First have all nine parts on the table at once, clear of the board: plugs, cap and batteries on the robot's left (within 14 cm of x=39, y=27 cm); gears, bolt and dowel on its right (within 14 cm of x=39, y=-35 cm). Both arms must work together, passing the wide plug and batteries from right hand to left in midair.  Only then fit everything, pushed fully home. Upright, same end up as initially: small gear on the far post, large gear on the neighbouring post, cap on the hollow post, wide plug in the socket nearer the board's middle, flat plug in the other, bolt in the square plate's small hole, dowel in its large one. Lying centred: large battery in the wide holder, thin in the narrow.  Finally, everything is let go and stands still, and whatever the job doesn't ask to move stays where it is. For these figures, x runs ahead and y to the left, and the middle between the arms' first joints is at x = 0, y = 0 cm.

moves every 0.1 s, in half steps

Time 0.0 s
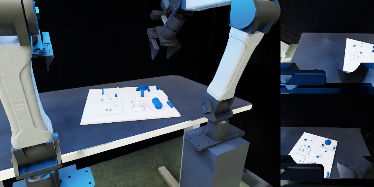C520 R522535457466569564590503544074 L413535402470570565590499544075

R496512513497500497485
R490524524494500497485
R482544544490500493500
R474566559484500490500
R474572557484500490500
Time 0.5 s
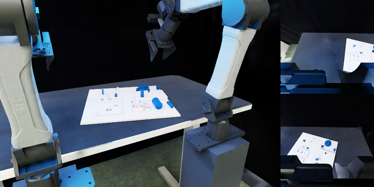C520 R519540463468572562590503544059 L413535402470570565590499544075

R477572557484500490500
R476568558486500491500
R476562561487500490500
R474568562487498490500
R477574559484498487500
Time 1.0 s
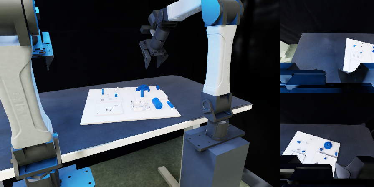C520 R514550474471578555590503544059 L413535402470570565590499544075

R480572557486498489500
R484572549484500487500
R489566540486500489500
R493560533486500489500
R497558523486500489500
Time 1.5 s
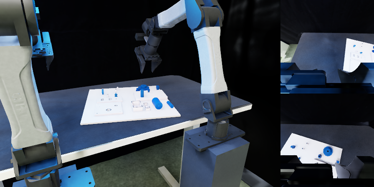C520 R508558485472581552590502544059 L413535402470570565590499544075

R503556514484500487500
R508554503484500487500
R510554499483500486500
R513554496483500486500
R511554497483500486500
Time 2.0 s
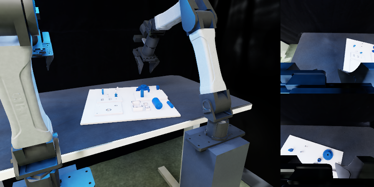C520 R506560489473581551590502544059 L413535402470570565590499544075

R513556496483500486500
R513558496483500486500
R516556493483500486500
R517550489483500486500
R517546486484500487500
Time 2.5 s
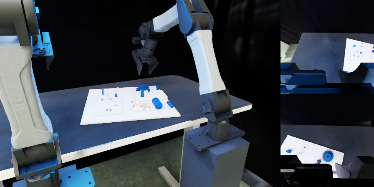C520 R505562491474583550590502544059 L413535402470570565590499544075

R518544484486500486500
R518544484487500487500
R518544484487500487500
R516540487487500490500
R513530487489500491500
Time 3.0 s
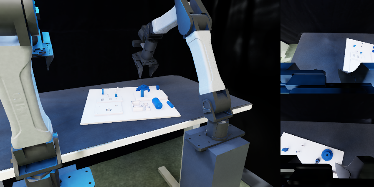C520 R507566490477586546590501544059 L413535402470570565590499544075

R508516492494500494500
R504502499
R500494503
R499494504
R499494504
R497494503
R499494504
R497494503
R497494503
R497494503
R497494503
R497494503
R497494503
R497494503
R497494503
R497494503
R499494501
R499496501
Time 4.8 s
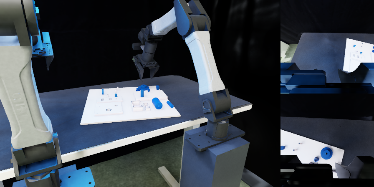C520 R508568489479587544590499544059 L413535402470570565590499544075

R494508511
R491524517
R489536523500500503500
R487546524
R489554523
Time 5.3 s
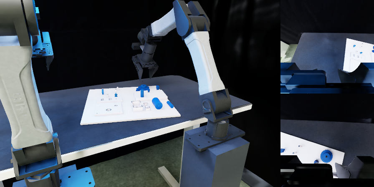C520 R506569492478586547590499544059 L413535402470570565590499544075

R490554518496500501500
R491542514
R493536513
R493538513
R493544510
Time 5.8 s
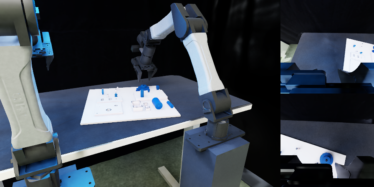C520 R505572494477585548590499544059 L413535402470570565590499544075

R493546510494502500500
R493546510
R494538508
R496532507
R497528503
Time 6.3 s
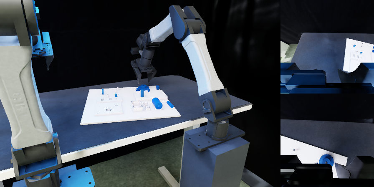C520 R505575495477585548590499544059 L413535402470570565590499544075

R497528503
R497528503
R499528501494500500500
R500526500494500500500
R500518497
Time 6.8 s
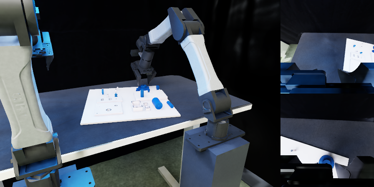C520 R505578496478586546590499544059 L413535402470570565590499544075

R499506499
hold
hold
hold
R500498500499502501460
R500498500499502501460
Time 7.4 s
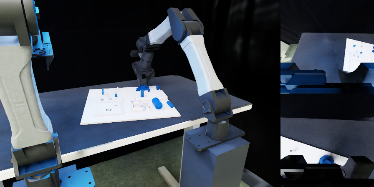C520 R504578496478586546590500543037 L413535402470570565590499544075

R500500500499500501460
R503504497497500500471
R501506496497500500472
R501504496497500500472
R501502496
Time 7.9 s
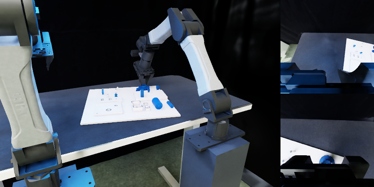C520 R504578496478586547590500543029 L413535402470570565590499544075

R501502496
R501502496
R501502496
R500502494
R501502496
R501502496
R501502496
R501502496
R501502496
hold
hold
hold
R501502496
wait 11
R500482497 L510508516500502500485
R500462497 L521516533499504499485
R503432497 L532526555497506500500
R499404504 L537540571496506499505
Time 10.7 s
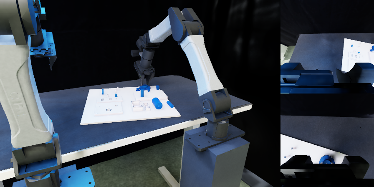C520 R506576493480589542590500543029 L417536406472569566592499539061

R494386514510500504490 L534544574494504497500
R517402520513504504490 L531542574496504499500
R544424516510510504490 L532536578499502499500
R564436513508514503490 L532532581500502500500
R579442520513518504490 L535536583499504499500
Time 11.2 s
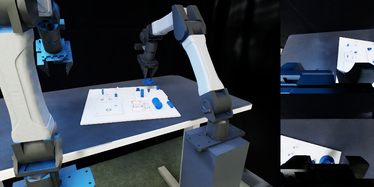C520 R510569494482590541592500540029 L425543418477572565594500534060

R583448521517520506490 L537538582499504499500
R581458519517520506490 L537540579499504499500
R579464528520520506490 L538542578497504497500
R575464538523520506490 L539544579497504497500
R573462543525518506490 L538544578496504499500
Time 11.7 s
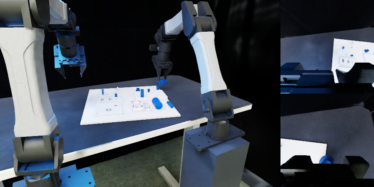C520 R531570493490591539597501525029 L433550434481573566596499528060

R562474545528516506490 L541546578496504499500
R549486547531512506490 L542548576496506499500
R540496548533510504490 L542548574496506499500
R518500550533504504490 L542552574496506499500
R504496552534502506490 L542554574493506499500
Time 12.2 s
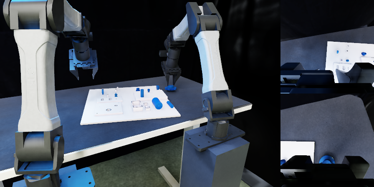C520 R541578492493591540599501516029 L442555449486574566598499522060

R496492555534500506490 L544554572493506499500
R494486554530500504490 L541556564493504499500
R494490548525498503490 L537556551490504499500
R496494541521500501490 L530554538489504500500
R497498537517500503490 L524552530489502500500
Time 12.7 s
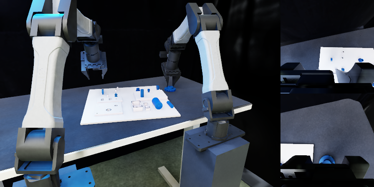C520 R541580495492589545599501516029 L449559463489572568599498517060

R499500533516500501490 L521554516486502500500
R497500531513500501490 L516554501483500500500
R499500530513500501490 L514554497483500500500
R499500530513500501490 L513556496483500500500
R499500530513500501490 L514556497483500500500
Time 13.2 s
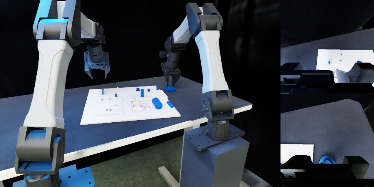C520 R541580495492589546599501516029 L451560468490572569599498516060

R497500531513500501490 L514556497483500500500
R499500530513498501490 L516556496480502500500
R499500524511500500490 L516556496480502500500
R500502517508500500490 L511556492483500500500
R501502510 L510556484483500500500
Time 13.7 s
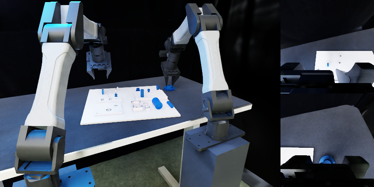C520 R540580498491586551599501516029 L452561471491572569599498515060

R501502504 L507556482482500501500
L507556482482500501500
R503502497 L507556482483500500500
R503502497 L507554482483500500500
R503502494 L504548482483500500500
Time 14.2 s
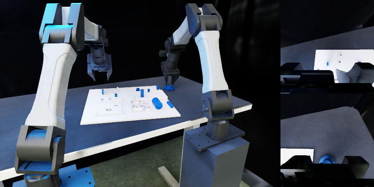C520 R540580499491585552599501516029 L453564470491574566599499514060

R501502496 L501536484486500500500
R501502496 L500518492493498499500
R501502496
R501502496 L500486506
R501502496 L499486507
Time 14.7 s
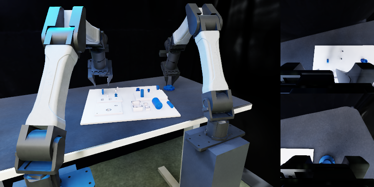C520 R540580499491585552599501516029 L453569467491578561599499515060

R501502496 L499486507
R501502496 L499486507
R501502496 L500488506
R501502496 L499490504
R501502496 L500492503
R501502496 L500492503
R501502496 L500492503
R501502496 L500492503
R501502496 L500492503
R501502496 L500492503
R501502496 L500492503
R501502496 L500492503
R501502496 L500494503
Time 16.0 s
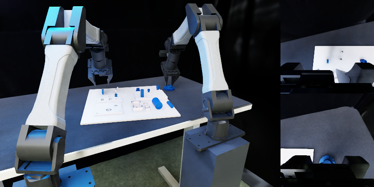C520 R540580499491585552599501516029 L453569468491578562599499515060

R501494499500500500490 L496506513503500500474
R500488500503500500490 L493520521504500501474
R500488500503500500521 L493530530503500500487
R500488500503500500521 L494542531501500501508
R500488500503500500520 L496554530
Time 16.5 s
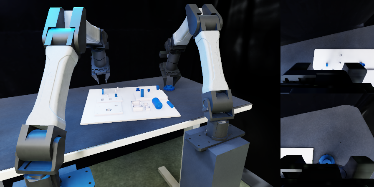C520 R540581498491586551599501516049 L454567472491574566599498515033

R499482507 L494568520493502501500
R499476510507500501500 L496564510490502501500
R499478510507500501500 L494558508490502501500
R499478510507500501500 L494552508493500501500
R499478510507500501500 L496552510493500501500
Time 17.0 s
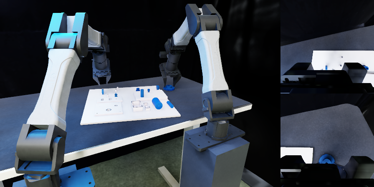C520 R540581498491586550599501516049 L454571475491575566599498515033

R499478510507500501500 L494558508493502501500
R499478510506500500500 L496562510492502503500
R497480508 L494558506490502501500
R497484508 L494550503493500501500
R499488507 L494544500493500501500
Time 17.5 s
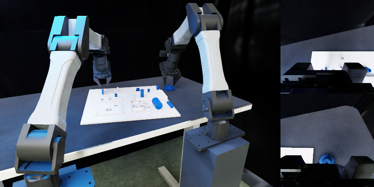C520 R540580498491585552599501516049 L454573476491574566599498515033

R499490507 L494544497493500501500
R499492507 L493544496490502501500
R499494504 L493544496490502501500
L494542494490500501500
L494534494493500501500
